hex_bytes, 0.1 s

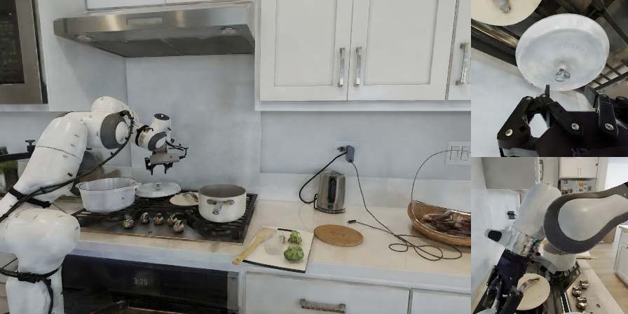R -399 326 1464, -21 86 47, -91 0 -41, 62. Camera 489, 0 16 99, 100 0 0

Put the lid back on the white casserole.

8038088C78008008004A5
